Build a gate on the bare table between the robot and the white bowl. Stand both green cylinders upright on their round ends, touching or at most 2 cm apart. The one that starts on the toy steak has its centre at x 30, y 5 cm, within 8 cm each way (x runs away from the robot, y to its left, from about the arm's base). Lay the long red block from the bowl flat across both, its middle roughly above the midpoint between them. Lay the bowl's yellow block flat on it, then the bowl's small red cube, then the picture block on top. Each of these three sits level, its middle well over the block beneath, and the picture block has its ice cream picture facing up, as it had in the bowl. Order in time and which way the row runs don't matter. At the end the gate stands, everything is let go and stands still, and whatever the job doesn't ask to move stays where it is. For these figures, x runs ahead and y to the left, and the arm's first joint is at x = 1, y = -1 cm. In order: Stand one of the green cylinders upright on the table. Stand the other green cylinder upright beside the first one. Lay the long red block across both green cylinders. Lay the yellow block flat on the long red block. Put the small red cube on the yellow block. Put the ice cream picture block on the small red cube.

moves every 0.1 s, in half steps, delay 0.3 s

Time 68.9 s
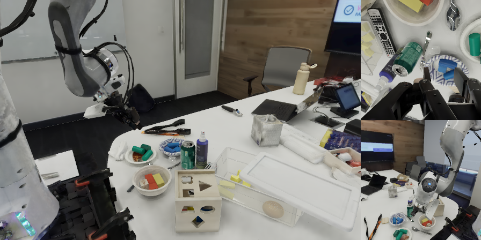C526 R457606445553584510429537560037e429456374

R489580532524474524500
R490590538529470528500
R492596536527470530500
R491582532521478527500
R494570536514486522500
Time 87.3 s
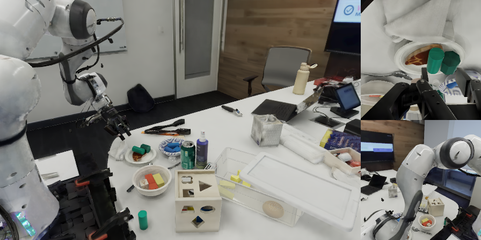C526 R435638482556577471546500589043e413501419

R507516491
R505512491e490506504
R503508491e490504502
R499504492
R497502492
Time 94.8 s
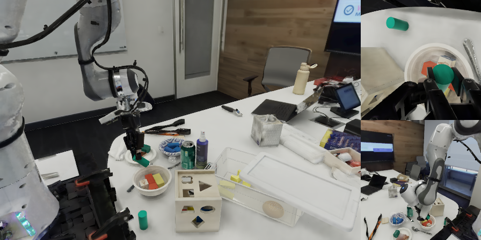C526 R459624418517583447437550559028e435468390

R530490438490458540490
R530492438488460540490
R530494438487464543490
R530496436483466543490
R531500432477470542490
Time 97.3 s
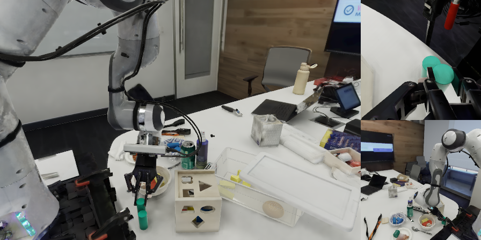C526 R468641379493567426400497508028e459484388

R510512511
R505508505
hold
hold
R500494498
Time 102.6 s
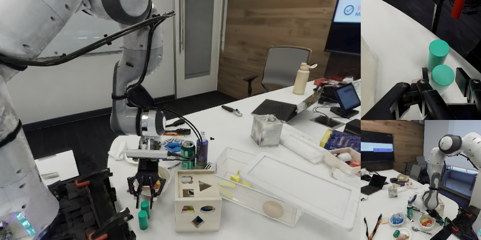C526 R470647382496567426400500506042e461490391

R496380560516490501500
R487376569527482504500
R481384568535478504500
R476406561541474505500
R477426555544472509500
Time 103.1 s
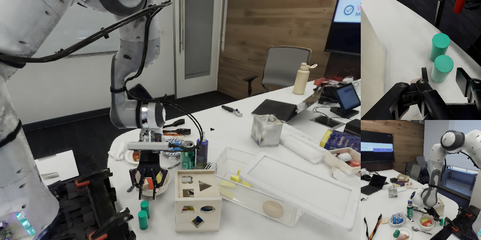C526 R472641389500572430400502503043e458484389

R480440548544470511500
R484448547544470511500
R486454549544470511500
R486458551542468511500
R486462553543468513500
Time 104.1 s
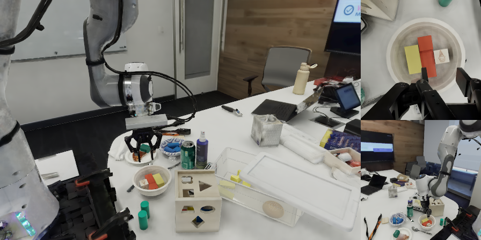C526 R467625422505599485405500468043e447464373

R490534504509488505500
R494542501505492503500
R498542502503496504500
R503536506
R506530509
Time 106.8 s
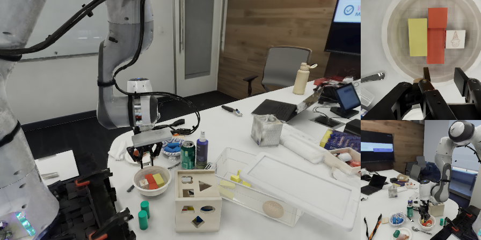C526 R466640427503600495409501458038e456475381

R513532494493500497500
R511526492
R507522493
R503522493
R501522494
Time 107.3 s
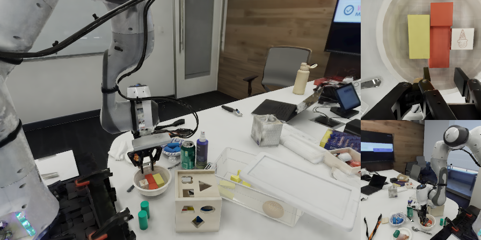C526 R467646428505599491409501458038e456480388

R501520494
R500516498
R500510500
R500506502
hold
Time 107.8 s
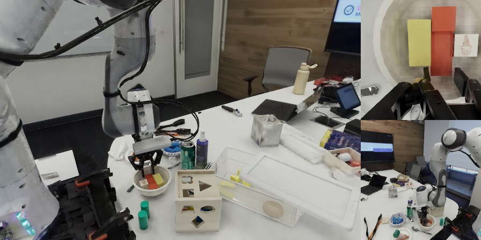C526 R467649426506599489410501457038e456483390

hold
hold
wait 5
R500500500500500500462
R500500500500500500462
R500500500500500500464
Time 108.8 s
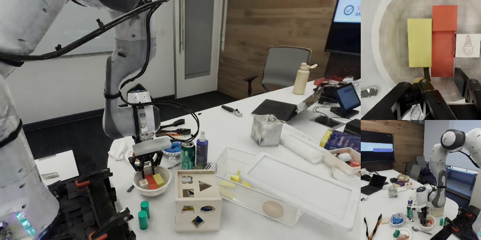C526 R467650426506599490409501458038e456484390

R500500500500500500471
R500500500500500500471
R500500500500500500471
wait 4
R500498500
hold
hold
hold
R500474500
R500448498
R501410480500506500490
R501374455496512501490
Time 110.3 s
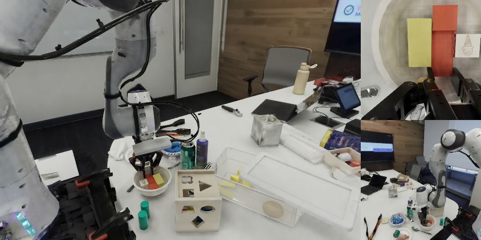C526 R467650426506599490409501458029e456483390

R503378420492518499490
R503392394490522500490
R496412381488524500490
R490438402490518502490
R488450405490518502490
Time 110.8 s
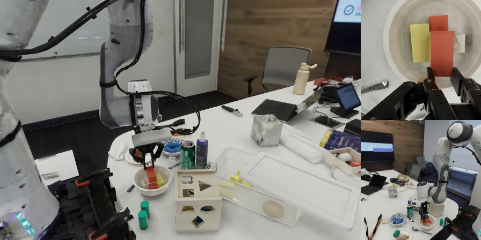C526 R469638425505599491407502464029e454475382

R490456402490520500490
R492458392488526500490
R495462410490522500490
R496466405490524500490
R497470399490526500490
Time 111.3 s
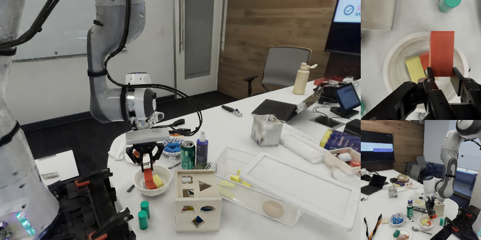C526 R469630410504599487403501477029e450465372

R497474395490528500490
R495476408490524500490
R492492430492518499490
R492506451494512499490
R492518463496508501490
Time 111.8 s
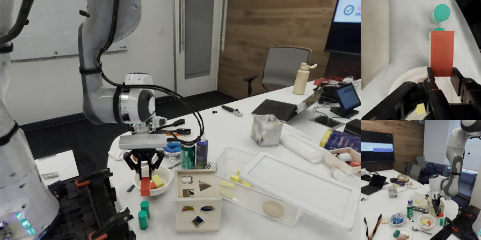C526 R471628395502598483400500492029e448461366

R491524473496506501490
R489526482
R492526487
R497524492
R499522492498502500490
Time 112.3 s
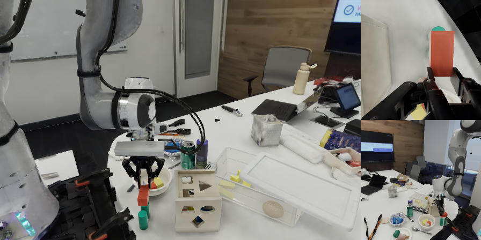C526 R471629387501598480400501500029e449461365

R501522492
R499520494
R499514496
R500510498
R500506498
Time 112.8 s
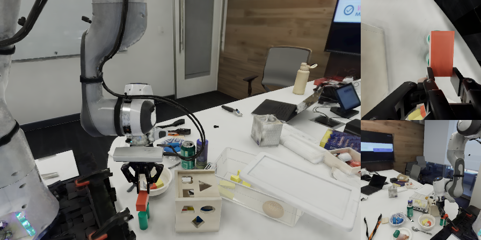C526 R470633386500598479400501501029e452464368

hold
hold
hold
R500506500502500500490
R500512502506502499490
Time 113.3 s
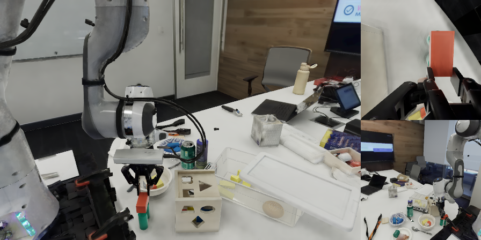C526 R470634385500598479400501501029e453466369

R500516502508502499490
R498518500
R498518500
R500516502
R501514504
R503512504
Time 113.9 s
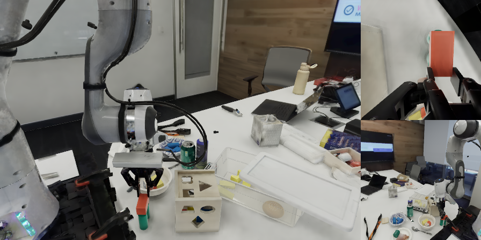C526 R470636385501598482400501502029e454467370

R500500500
hold
hold
hold
R500500500500500500540
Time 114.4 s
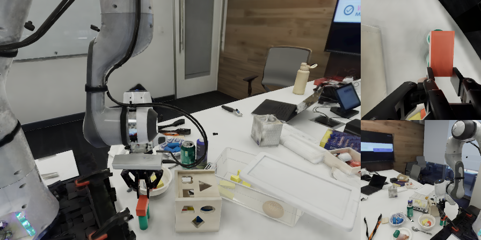C526 R470637385501598482400501502029e455468372

R500500500500500500540
R500500500500500500540
R500500500500500500539
R500500500500500500530
R500500500500500500521
R500500500500500500513
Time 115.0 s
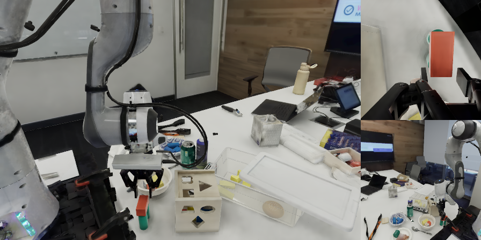C526 R470637385501598482400501502049e455468372

hold
hold
hold
hold
hold
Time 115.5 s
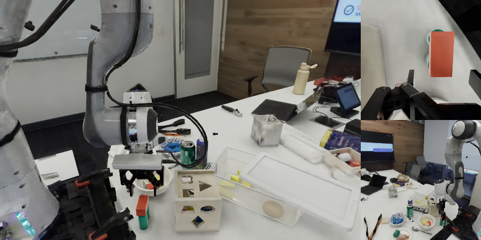C526 R470637385501598482400501502075e454468371

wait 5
R500476502
R500452502
R503420516500510500500
R503392518498518500500
R504398524498530498500
R502416524498536498500
R498444527498542500500
R497466531496544503500
R498482535496548503500
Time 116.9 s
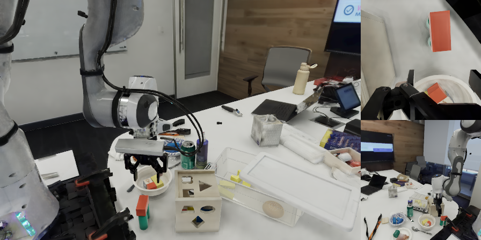C526 R472627393499599485401501515075e449461364

R503490540496550503500
R506496546498552502500
R506502550498552502500
R505510552499552504500
R503514554497552505500
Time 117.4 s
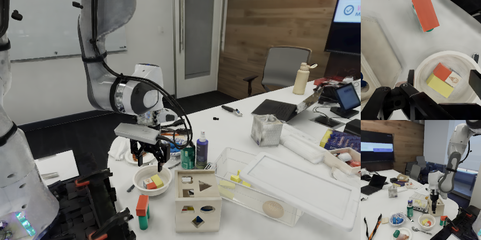C526 R475621403496599489411502545075e445459364

R501520557497552505500
R500524559497552505500
R498540559497552505500
R499552553496550503500
R498546537496538503500
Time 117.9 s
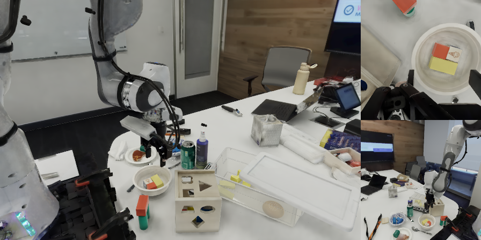C526 R477623412494600493428501570075e448461367

R496552523498524502500
R493552509498514502500
R494550503498508502500
R494546501
R494538501
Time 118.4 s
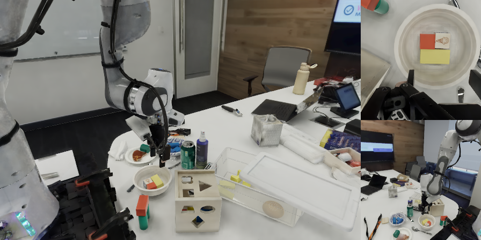C526 R478630420492599494447501585075e452467373

R494532501
R494526501
R494524501
R496522501
R496522499
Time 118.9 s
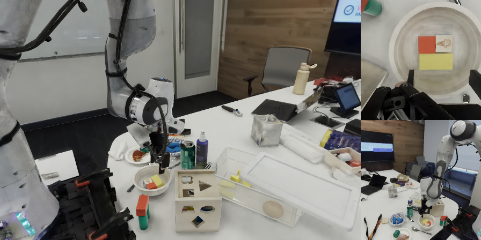C526 R477637420490599494449500586075e456472377

R496516499
R496512499
R496506501
R496504501
hold
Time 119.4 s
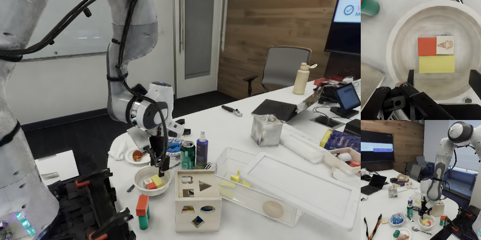C526 R477640420490599494449500586075e457475379

R496502499
hold
hold
hold
hold
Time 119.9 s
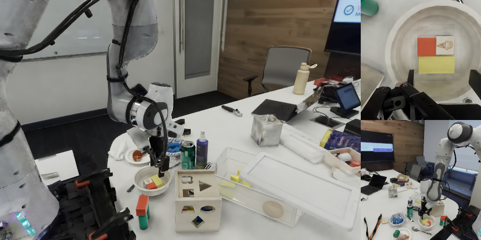C526 R476641420491599494449500586075e457475380

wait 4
R500522500502502498500
R500540500503500495500
R498552500505500493500
R496554503505500495500
R497548505505500495500
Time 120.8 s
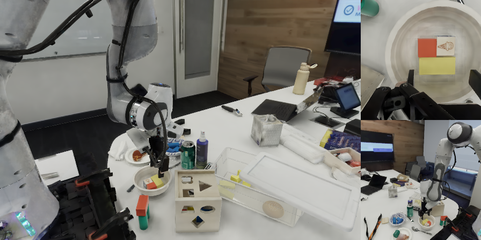C526 R476642420491599494449501586075e457476381

R501538508505500495500
R503524508
R503520506
R503516504
R502518502
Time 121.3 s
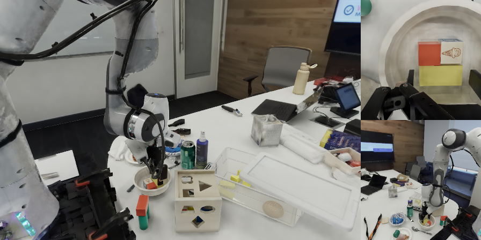C526 R475650419494600496449501586075e458483387

R502520500
R500520500
R500516502
R501510504
R501506506
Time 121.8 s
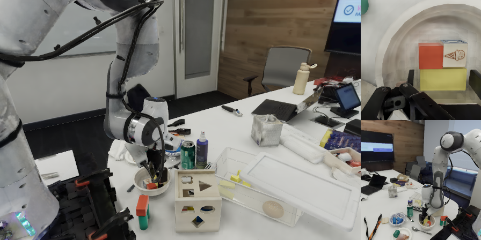C526 R476653419495600496449501586075e459485389

R503502506
R503500504
hold
hold
hold
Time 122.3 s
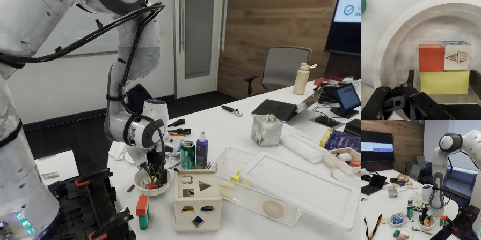C526 R476654419495600497449500586075e459487390

hold
R498500500500500500460
R498500500500500500460
R500500500500500500460
R500500500500500500460
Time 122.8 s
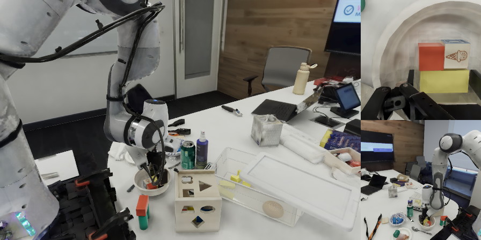C526 R476654419495600497449500586073e459487390

R500500500500500500460
R500500500500500500460
R500500500500500500460
hold
hold
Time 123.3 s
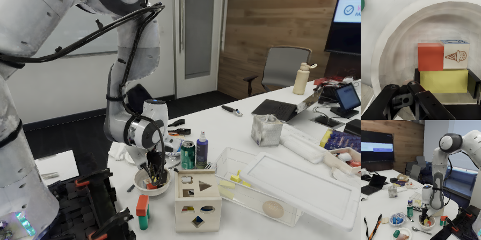C526 R476654419495600497449500586060e459486390

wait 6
R500474500
R500448500
R499402496
R496362490
R485340458495512505490
R484370450495512505490
R479374422493520507490
R470402406493526509490
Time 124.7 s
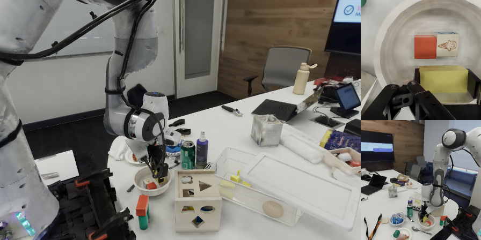C526 R477646421496600499450499586060e457480385

R465418396494532511490
R466430392494534511490
R466442390494534513490
R465448388496534513490
R468456394496530511490
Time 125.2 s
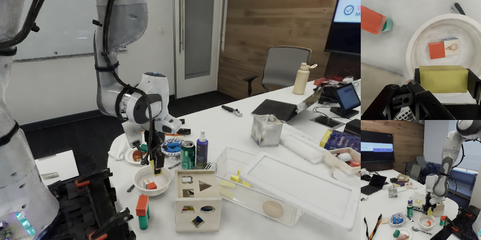C526 R476629410493600498464499593060e451465369

R468464392496530511490
R468470396496530511490
R469474402498528511490
R474478427497518509490
R479496447497512507490
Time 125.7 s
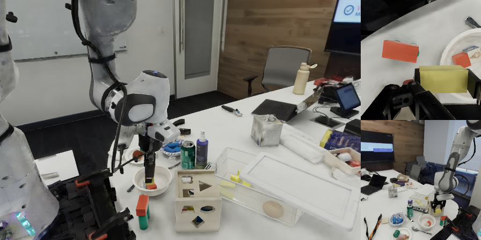C526 R472624393486599499487499599060e447458358

R482510464499506504490
R484518474
R486524478499504504490
R489526484
R490524489
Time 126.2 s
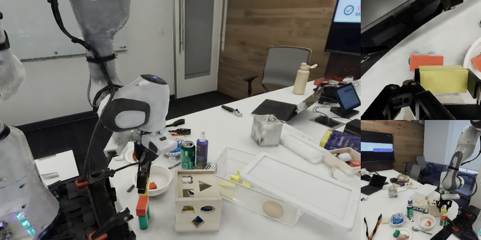C526 R470623382482598500499500600060e446457353

R493522493500502502490
R495522495
R499522496
R499518496
R500512500
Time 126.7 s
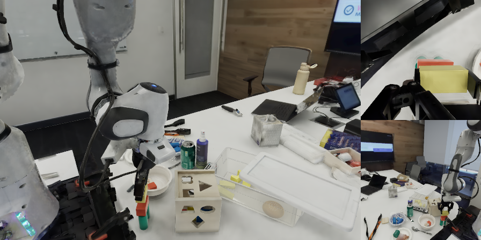C526 R468628379481598500501500600060e451459353

R500506500
hold
hold
hold
R502506502500500498490
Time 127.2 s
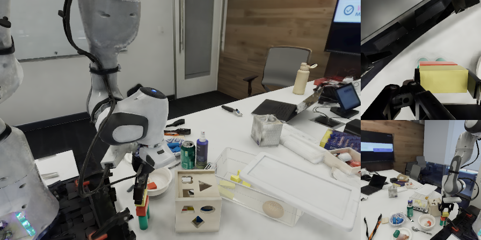C526 R468630379480598500501500600060e453461354

R503512504
R501516504
R499518504
R500520502
R500518502
R500516502
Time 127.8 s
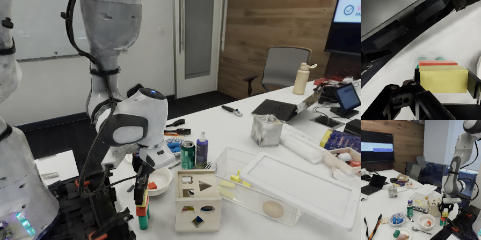C526 R468631379481598500501500600060e454462355

R500514502
R500512500
R500500500
hold
hold
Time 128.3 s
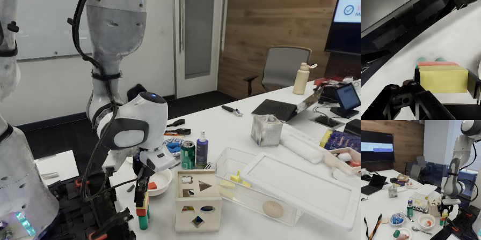C526 R468634379482598500501500600060e456464357

hold
R500500500500500500516
R500500500500500500516
R500500500500500500516
R500500500500500500511
hold
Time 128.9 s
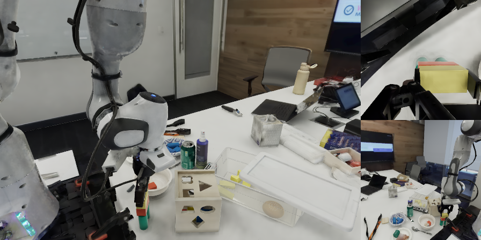C526 R468634379482598500501500600063e456464357

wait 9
R502472500
R504446499
R506418511500512500500
R509398517498524500500
R508412525496538499500
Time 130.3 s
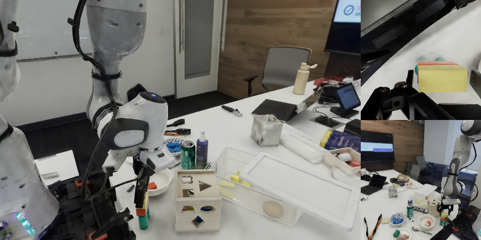C526 R469633380482598501501500600076e454463356

R503436530494548499500
R496466535492552499500
R490486540494554501500
R491500546494556503500
R499506555496558503500
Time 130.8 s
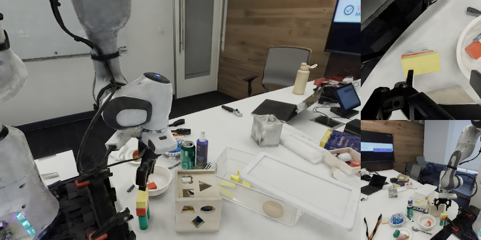C526 R472622386483598504521499598076e446456352

R506514562496558501500
R510522561498558500500
R510530561498558502500
R510534561498558502500
R510542561498558502500
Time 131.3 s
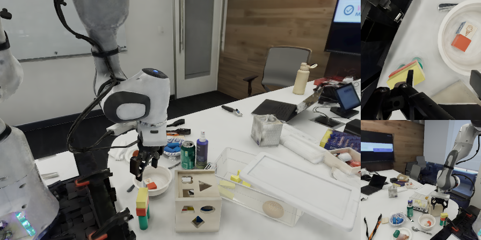C526 R472621395484599506553503585076e445457356

R509546563498558502500
R506538546498542502500
R503544532498528502500
R503546520500518500500
R505546515500512500500
